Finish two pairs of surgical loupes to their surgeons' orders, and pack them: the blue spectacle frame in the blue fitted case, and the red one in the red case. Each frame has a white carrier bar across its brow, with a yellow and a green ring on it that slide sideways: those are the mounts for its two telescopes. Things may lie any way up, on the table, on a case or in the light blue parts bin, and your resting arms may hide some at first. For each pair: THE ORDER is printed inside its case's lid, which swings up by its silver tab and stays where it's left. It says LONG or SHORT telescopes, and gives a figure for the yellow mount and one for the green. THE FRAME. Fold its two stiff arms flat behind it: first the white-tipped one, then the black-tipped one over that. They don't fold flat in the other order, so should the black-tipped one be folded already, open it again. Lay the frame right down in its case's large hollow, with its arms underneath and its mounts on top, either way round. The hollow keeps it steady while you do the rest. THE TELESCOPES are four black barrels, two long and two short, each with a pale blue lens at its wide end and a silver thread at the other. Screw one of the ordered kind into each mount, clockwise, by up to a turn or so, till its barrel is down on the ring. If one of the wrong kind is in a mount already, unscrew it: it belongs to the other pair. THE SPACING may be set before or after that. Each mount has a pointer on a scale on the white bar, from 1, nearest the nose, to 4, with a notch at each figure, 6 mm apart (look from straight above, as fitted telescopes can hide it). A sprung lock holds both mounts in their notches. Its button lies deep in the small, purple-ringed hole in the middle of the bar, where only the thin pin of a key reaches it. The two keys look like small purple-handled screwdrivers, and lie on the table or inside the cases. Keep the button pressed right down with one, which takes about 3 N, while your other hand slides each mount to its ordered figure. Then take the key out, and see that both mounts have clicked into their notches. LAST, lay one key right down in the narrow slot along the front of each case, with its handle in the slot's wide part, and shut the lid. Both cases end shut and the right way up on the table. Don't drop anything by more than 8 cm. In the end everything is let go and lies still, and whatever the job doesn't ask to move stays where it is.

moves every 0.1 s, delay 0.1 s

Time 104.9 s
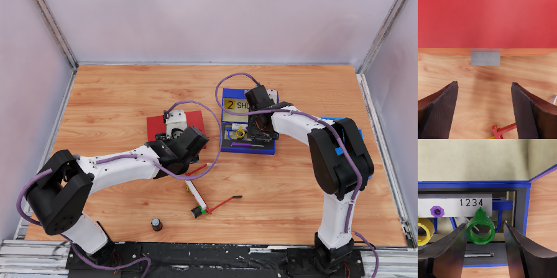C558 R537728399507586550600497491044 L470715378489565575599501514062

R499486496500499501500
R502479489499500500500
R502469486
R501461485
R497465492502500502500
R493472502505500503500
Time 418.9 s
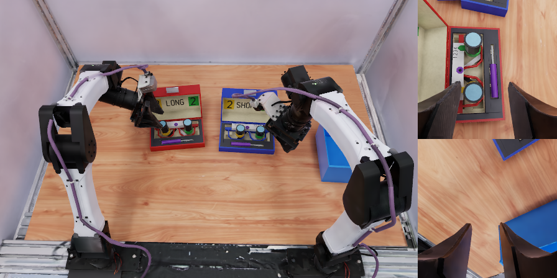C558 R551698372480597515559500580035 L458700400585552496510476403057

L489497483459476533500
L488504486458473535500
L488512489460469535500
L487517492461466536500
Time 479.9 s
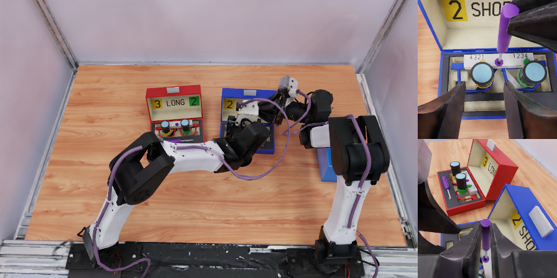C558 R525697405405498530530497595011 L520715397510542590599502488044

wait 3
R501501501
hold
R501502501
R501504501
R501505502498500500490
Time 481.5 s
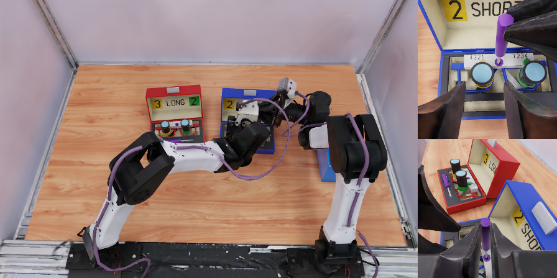C558 R525699406405499530530499595011 L520715397510542590599502488044

R502502503
R502502503
R502502503
R502502503
R502502503
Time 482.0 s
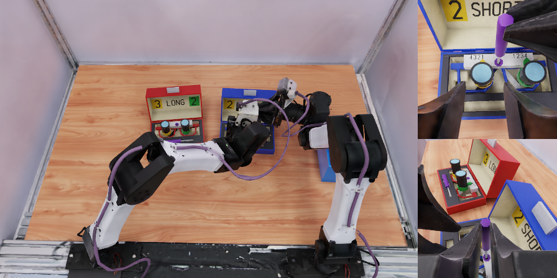C558 R525700406405499530530499595011 L520715397510542590599502488044

R502499503
R502499502
R502500502
hold
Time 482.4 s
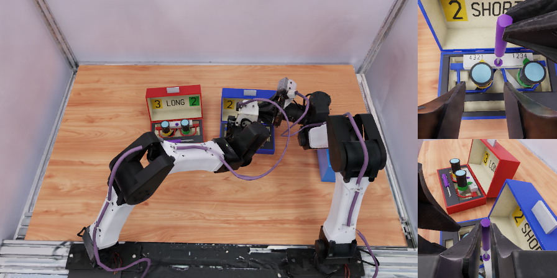C558 R525700406405499530530499595011 L520715397510542590599502488044

hold
hold
hold
hold
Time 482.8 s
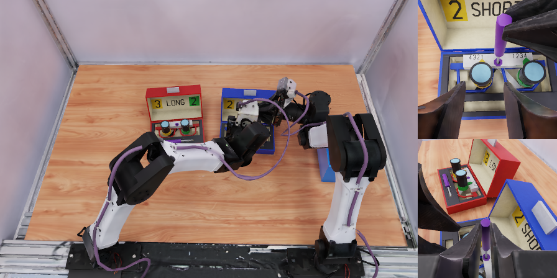C558 R525700406404499529529500596011 L520715397510542590599502488044

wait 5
R501504500
R500504500
R500505500
R500505500
R500505500
R500505499
R500504499
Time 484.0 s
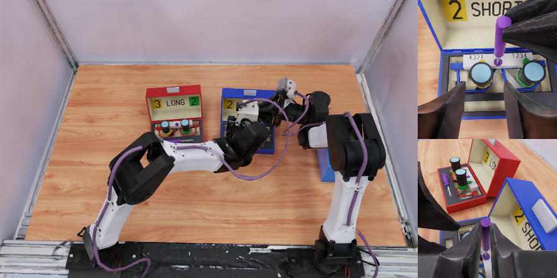C558 R525701406404499529529500596011 L520715397510542590599502488044

R500505499
R500505500
R500505500
R500506500
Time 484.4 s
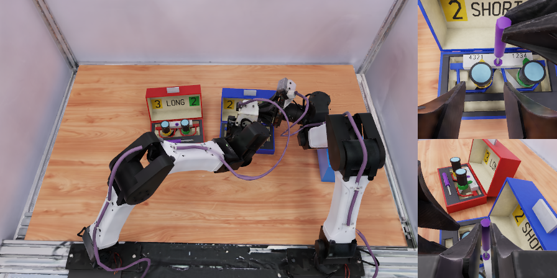C558 R525701406404499529529500596011 L520715397510542590599502488044

R500506500
R500505500
R500505500
R500505500
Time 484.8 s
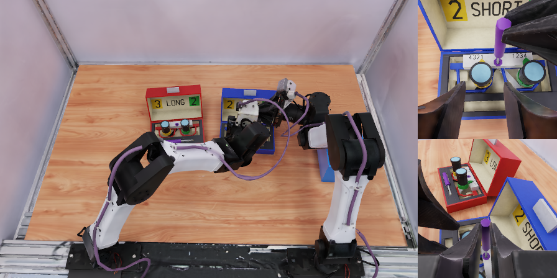C558 R525701406404499529529499596011 L520715397510542590599502488044

R500506500
R500506500
R500506500
R500506500
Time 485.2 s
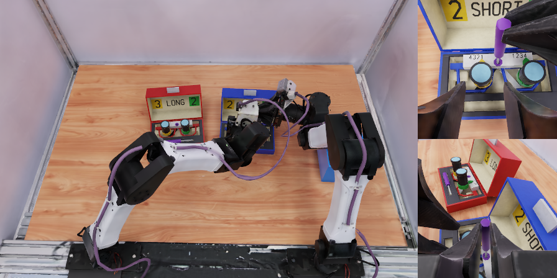C558 R525701406404498528528499596011 L520715397510542590599502488044

R500506500
R500506500
R500506500
R500506500
R500506500
R500506500 L498503505
R500506500 L497505509500499500500
R500506500 L497507511500498500500
R500506500 L497507511
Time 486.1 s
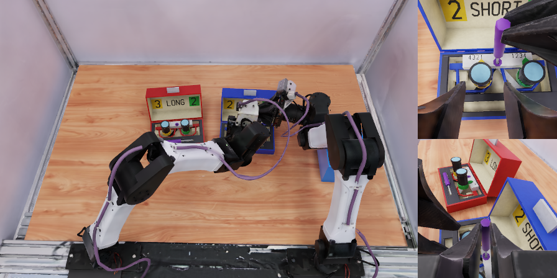C558 R525701406404498528528499596011 L520715398510542590599502488044

R500506500 L499506511
R500506500 L502501511501498499500
R500506500 L503499512
R500506500 L504499513
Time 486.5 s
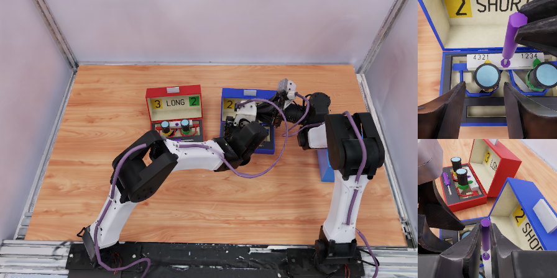C558 R525701406404498528528499596011 L519719400508543590599503489044

R500506500 L502499512
R500506500 L502498510
R501506500 L503496507
R500506500 L504494506
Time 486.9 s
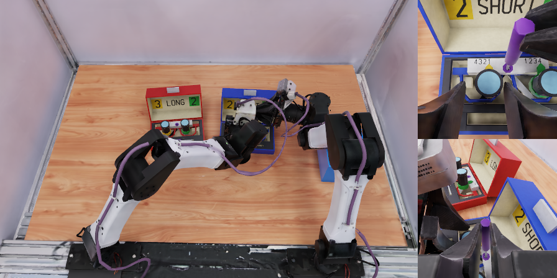C558 R525701406404498528528499596011 L518720401507543590599504490044

R500506500 L505494505
R500506500 L504494505
R500506500 L503495505
R501506500 L502497503
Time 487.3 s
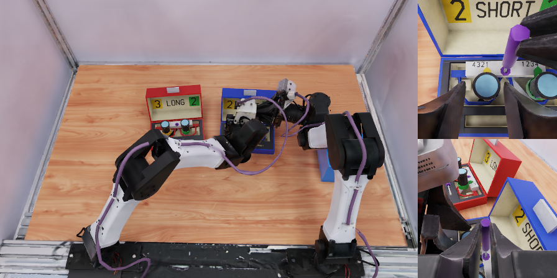C558 R525701406404498528528499596011 L519719402508542590599502490044

R500506500
R500506500
R500506500
R500506500
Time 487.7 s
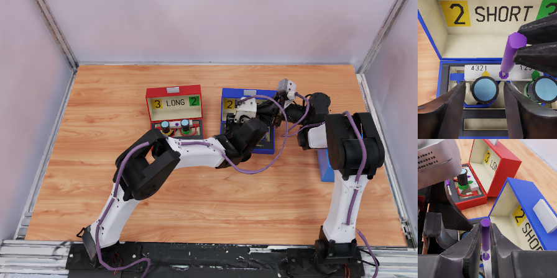C558 R525701406404498528528498596011 L519719403508542591600502490044

R500506500
R500506500 L497500499500499501500
R500505500 L494499499
R500506500 L491499499499498501500
R500506500 L488499499
R500505500 L489499499
R500505500 L490499498
R500505500 L491499496
R500506500 L492499495
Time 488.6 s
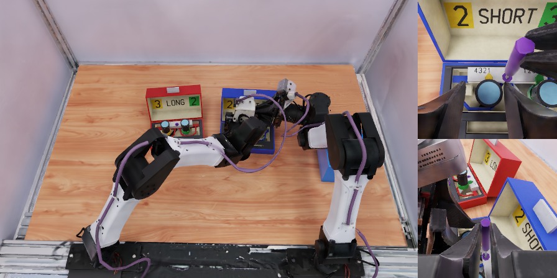C558 R525701406404498528528498596011 L518719403507542590600503491044

R500506500 L492499495
R500506500 L493499496
R500506500 L495496497
R500505500 L496494498
R500505500 L497495499
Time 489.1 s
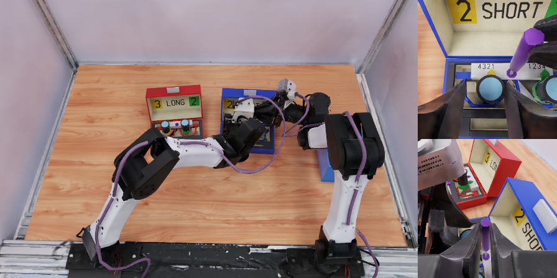C558 R525701406404498528528498596011 L517719403507543590600503491044

R500505500 L499496500
R501505500
R501505500
R500505500
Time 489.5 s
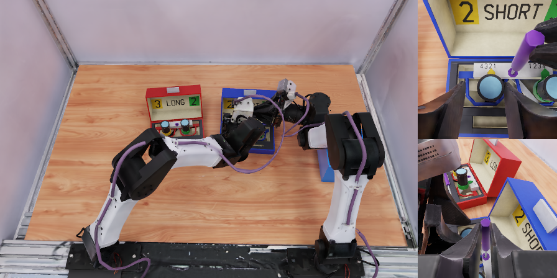C558 R525701406404498528528498596011 L516719402506543590600503491044

R500505500 L499500501
R500505500
R500505500
R500505500
R501505500
R500505500
R500505500
R500505500
R500505500
R501505500
R500505500
R500505500
R500505500 L499500500
R500505500 L498500500
R501505500
R501505500
R500505500
R500505500
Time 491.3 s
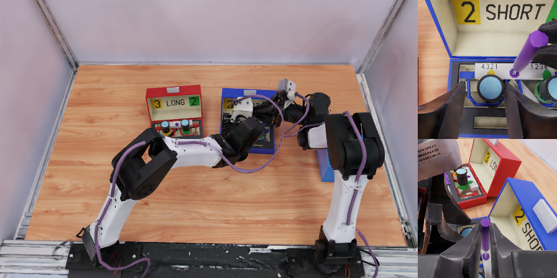C558 R525701406404498528528498596011 L516719402506543590600503492044

R500505500
R501505500
R501505500
R500505500
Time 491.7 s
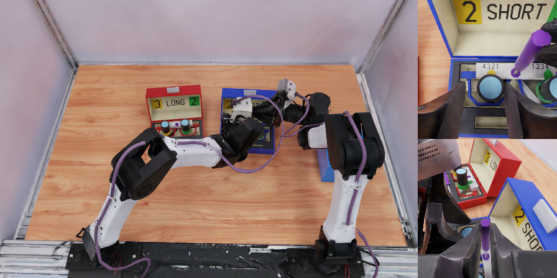C558 R525701406404498528528498596011 L516718402506542590600503492044

R500505500
R500505500
R501505500
R501506500
R500505500
R500505500
R500506500 L504499499
R500505500 L507499498
R501505500 L507499498
R501505500 L509499498500501500500
R500505500 L509499500
R500505500 L511499500501501499500
R500505500 L513499499
R500506500 L513499499
R500505500 L513499499
R501505500 L512500499
R500505500 L511502499
R500505500 L511502499
R501505500 L509503499
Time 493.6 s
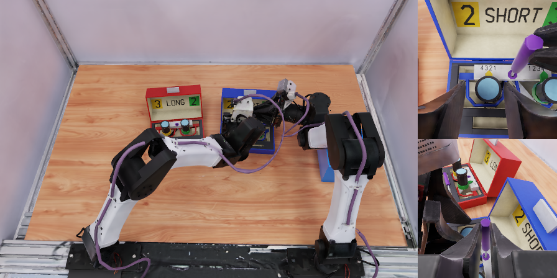C558 R525701406404498528528498596011 L517716403507541591600502492044

R501505500 L505508499
R500506500 L501512499
R500505500 L498511500
R501505500 L499505500
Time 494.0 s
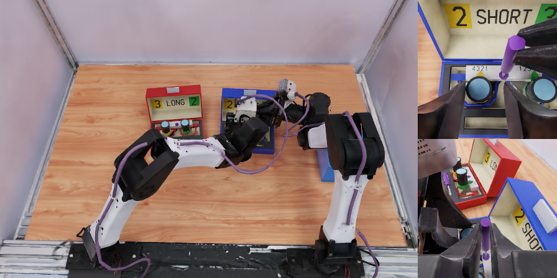C558 R525701406404498528528498596011 L519719402507542591600503491044

R500505500
R500505500 L499498500
R500506500 L499498500
R500506500 L499498500
R500505500 L499498500
R500506500 L499498500
R500505500 L499498500
R500506500 L499498500
R500506500 L499498500
R500506500 L499498500
R501505500 L500498500
R500505500 L500498500
R500505500 L500498500
R500505500 L500497500
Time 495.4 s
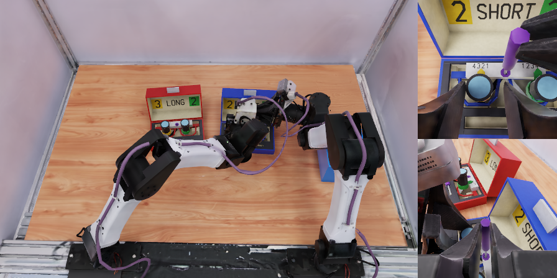C558 R525701406404498528528498596011 L519719402507542590600503491043

R500505500 L500498500
R501505500 L500498501
R500506500 L500497501
R500505500 L500498501500500500492
R500506500 L500498500500501500492
R501505500 L500498500500501500494
R500505500 L501498500
R500506500 L501497500
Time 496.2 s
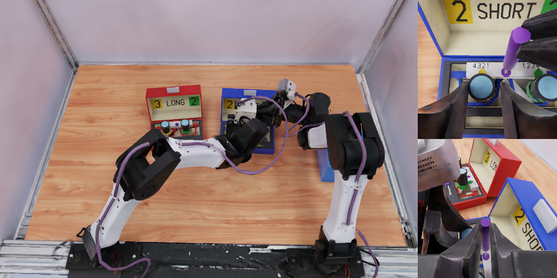C558 R525701406404498528528498596011 L519719402507542590600503491037

R500506500 L501498500
R501505500 L501498500
R501505500 L501498500
R500505500
R500505500
R500505500
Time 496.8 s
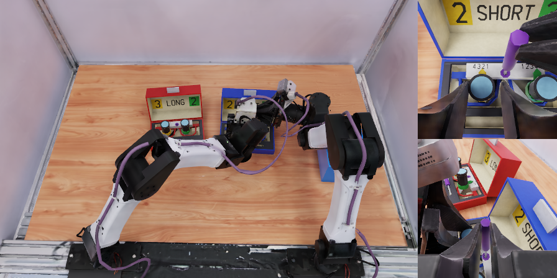C558 R525701406404498528528498596011 L519718402507542590600503491037

R500505500
R500505500
R500505500
R500505500 L500501500500500500514
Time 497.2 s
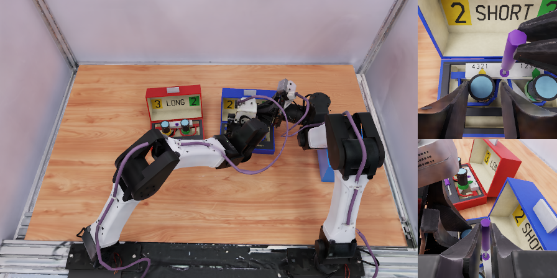C558 R525701406404498528528498596011 L519718402508542590599503490038

R500505500 L499501501500499500514
R500506500 L497501501500499500515
R500506500 L495501502500498500505
R500506500 L496501501
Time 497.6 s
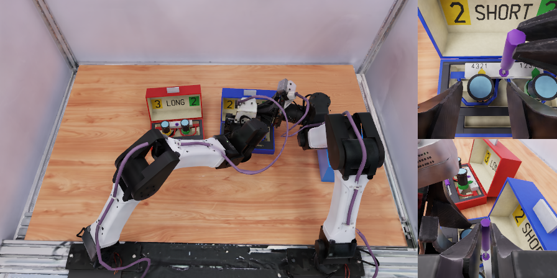C558 R525701406404498528528498596011 L519718402508542590599503490054

R501506500 L496501501
R500505500 L496499498500499500500
R500506500 L498498494
R501505500 L497497492500500500500
R500505500 L496497491
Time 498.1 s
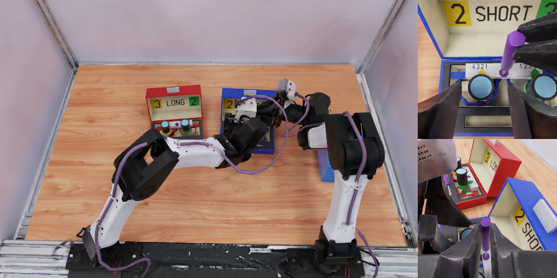C558 R525701406404498528528498596011 L519717402508542590599502490054

R500505500 L495499490500501501500
R500506500 L497499488
R500505500 L499498484500502501500
R500505500 L502495482500503500500
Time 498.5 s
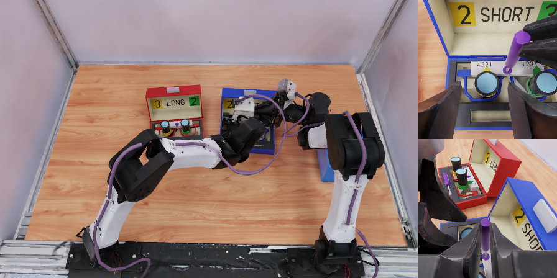C558 R525701406404498528528498596011 L518715399509542590599502489054

R500505500 L512495485505507497500
R500506500 L522496490510511493500
R501505500 L528500494516514493494
R500506500 L532502496519517493494
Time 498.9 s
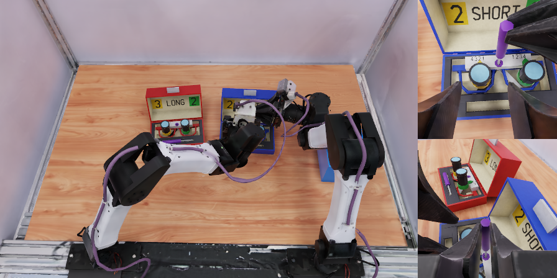C558 R525701406404498528528498596011 L521712396520533592598498480051

R500505500 L534502497522518493491
R500505500 L536507496524519493495
R501506500 L534513495523518495493
R500506500 L532512494523518495500
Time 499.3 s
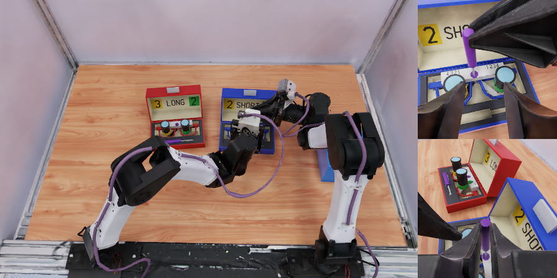C558 R525701406404498528528498596011 L529712396534515593594497466043

R500505500 L522511500516511497500
R500506500 L511512506510505500500
R500505500 L507513511505501500500
R500506500 L508514515
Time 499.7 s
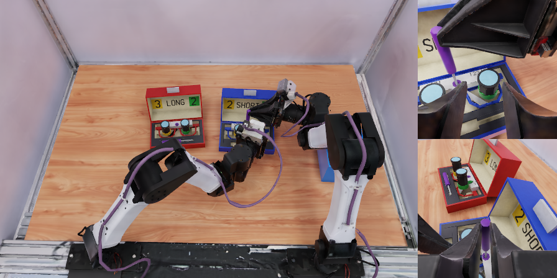C558 R525701406404498528528498596011 L534714397542502591591500458041

R500506500 L511515516502499499500
R500506500 L509517516
R501505500 L505517512
R500505500 L503517507
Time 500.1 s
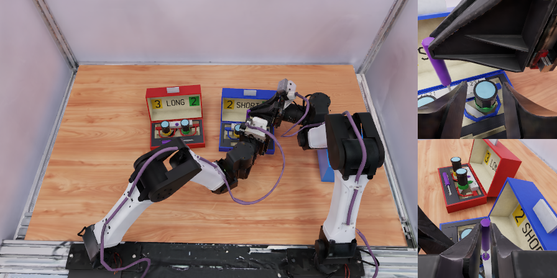C558 R525701406404498528528498596011 L536714400541500591591499459041

R500506500 L502516504
R500505500 L503516503
R501506500 L503516503
R501505500 L502515502
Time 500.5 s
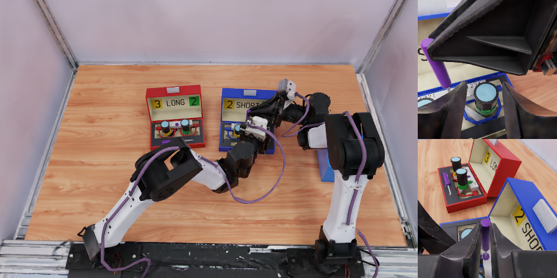C558 R525701406404498528528498596011 L536715401541500591591499459041

R500505500 L501510501
R500505500 L501502501
R500505500 L501497501
R500505500 L501496500
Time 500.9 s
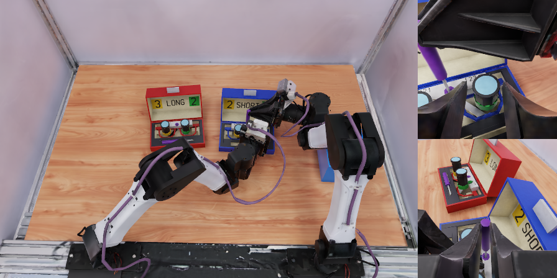C558 R525701406404498528528498596011 L536718401541501591591500459041

R500505500
R500505500
R501505500
R500505500 L497499499
R500506500 L494499499
R500506500 L492499499499499501500
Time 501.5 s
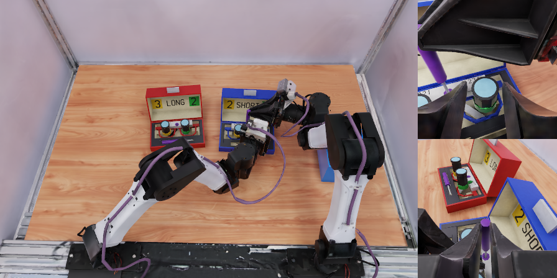C558 R525701406404498528528498596011 L536718401541501591591500459041

R500506500 L490499498
R500506500 L490500498
R500506500 L492499497
R500505500 L494495498
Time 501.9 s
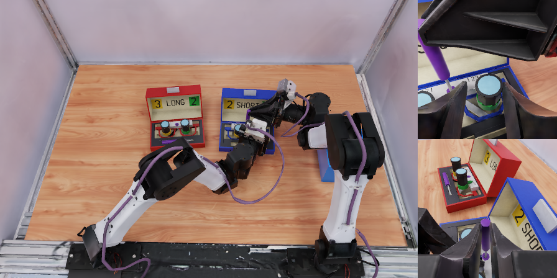C558 R525701406404498528528498596011 L535719401541502591591501459041

R500505500 L494494498
R500505500 L494495498
R500505500 L494494498
R500505500 L495494499
R500505500 L497493500
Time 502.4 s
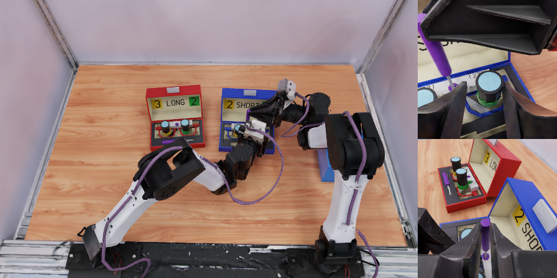C558 R525701406404498528528498596011 L534719400541503591591501459041

R500505500 L498493501
R500505500 L498496501
R500505500
R500505500 L499503500
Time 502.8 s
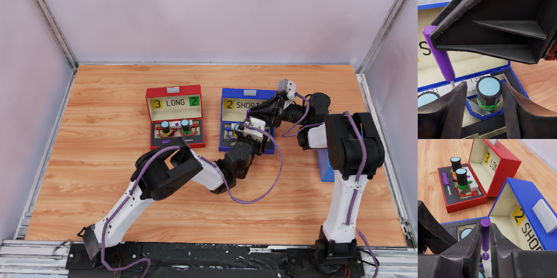C558 R525701406404498528529498596011 L534717401541501591591500459041

R500505500 L500504500
R500505500 L500504500
R500505500 L500504500
R500505500 L500504500
R500505500 L500504500
R500505500 L500503500
R500505500 L500503500
R500505500 L500504500
R500505500 L500503500
R500505500 L500502500
R501505500
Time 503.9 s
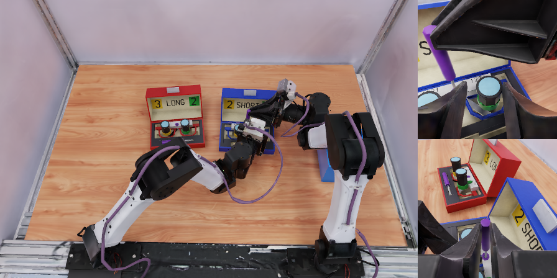C558 R525701406404498528529498596011 L534717401541502591591501459041

R500505500 L500502500
R500505500
R500505500
R500505500
R500504500
R500505500
R500504500
R500504500 L499502500
R500504500
R500505500
R500505500
R500504500
R500504500
R500504500
R500504500
R500504500
R500504500
R500504500
R500504500
R500504500
R500504500
R500505500
R500504500
R500504500 L503500498500500500513
R500504500 L505500497500501500513
R500504500 L506500497500501500511
R500504500 L508500497
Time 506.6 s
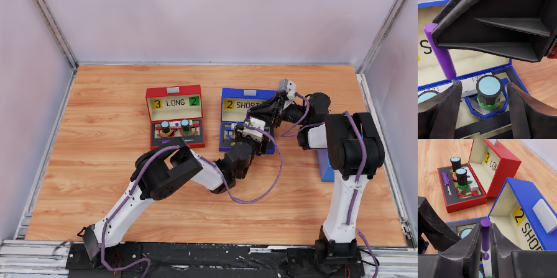C558 R525701406404498528529498596011 L534717401541502591591501459054

R500504500 L508499497
R500505500 L507498498
R500505500 L505496497
R500504500 L504494495
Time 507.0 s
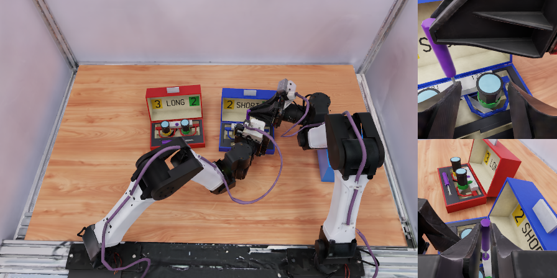C558 R525701406404498528529498596011 L533719400541503591591502459054

R500504500 L503494492500501500500
R500505500 L502494490
R500505500 L501492488500502500500
R500505500 L502487486
R500505500 L505482488501503498500
R500505500 L506476488502503497500
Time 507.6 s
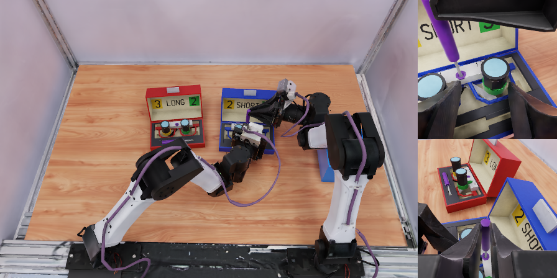C558 R525701406404498528529498596011 L531723399541506591591504459054

R500505500 L507474487502503497500
R501505500 L506474485502503497500
R500505500 L507474485502504497500
R500505500 L508474488502503497500
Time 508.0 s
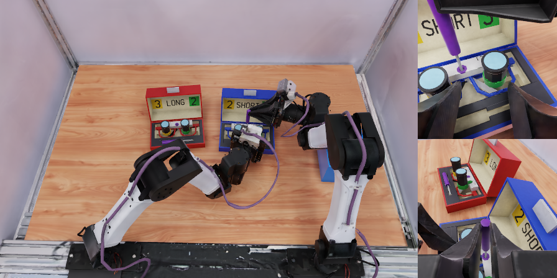C558 R525701406404498528529498596011 L530723396542508591591504458054

R500505500 L508474492503502496500
R500505500 L509474494503502496500
R500505500 L508475495503502496500
R500505500 L508475495503502496500
R500505500 L509475495503502496500
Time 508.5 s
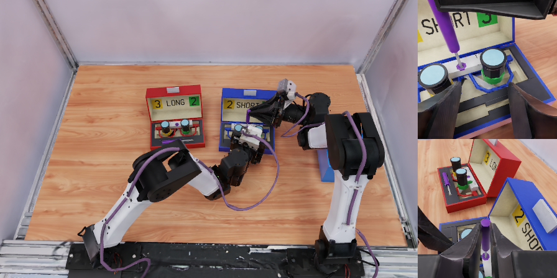C558 R525701406404498528529498596011 L530722395542507590591504458054

R500505500 L508477495502502496500
R500505500 L506484496502501497500
R500505500 L503493499
R500505500
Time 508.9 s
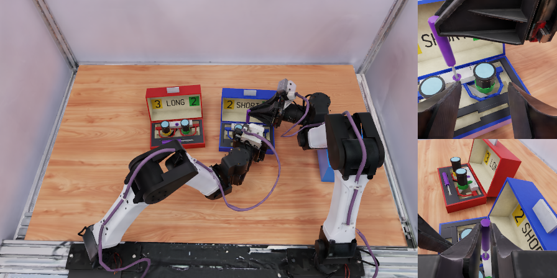C558 R525701406404498528529498596011 L532715394544504590590502456054

R500505500 L499504502
R500505500 L499504502
R500505500 L499503501
R500505500 L499503501
R500505500 L500503501
R500505500 L500503501
R500505500 L500503501
R500505500 L500503501
R500505500 L500503501
R500504500 L500503501
R500505500 L500503501
R500504500 L500503501
R500505500
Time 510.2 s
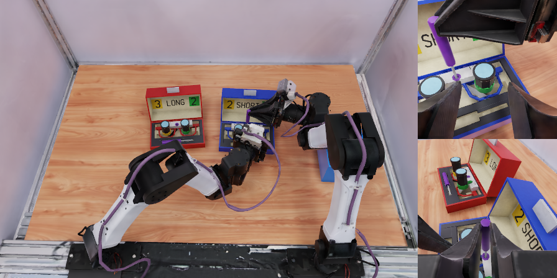C558 R525701406404498528529498596011 L532716394543504590590502456054

R500505500
R500505500 L501498501
R500505500 L501497501
R500505500 L501498501
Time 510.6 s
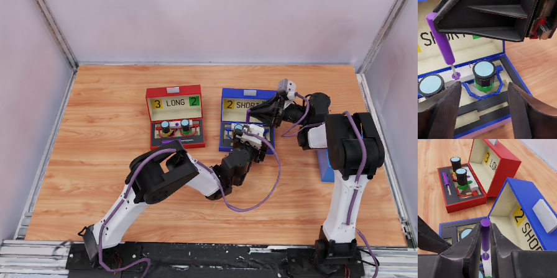C558 R525701406404498528529498596011 L533716394543504590590502456054

R500504500
R500505500
R500505500
R500499498499501500490
R501493497501501500490
R501487495503501500490
R501480494504501500490
R500475493506501500490
R500470492507500500490
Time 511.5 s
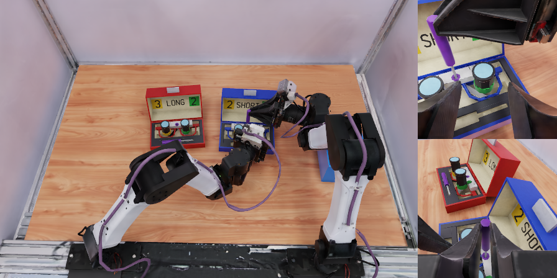C558 R526700406405498530530497595011 L533716394543504590590502456054

R500473493506500500490
R500475494506499500490
R499476494506499500490
R499477494506498500490
